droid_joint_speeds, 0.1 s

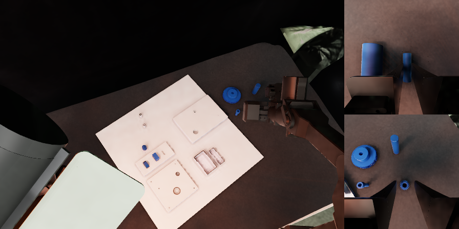R joints -24 98 54 -14 0 0, 367 -411 49, 48 -21 -85, -40 -92 0, 32. L joints -2 100 53 -27 -17 -44, 345 285 22, 29 27 -92, 70 -72 0, 11. Camera 151 -6 778, 39 -14 -91, -36 -93 -1

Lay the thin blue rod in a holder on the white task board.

[0.00, 0.00, 0.00, 0.00, 0.00, 0.00, 0.63, 0.00, -0.11, 0.10, -0.21, 0.00, 0.00, 0.94]
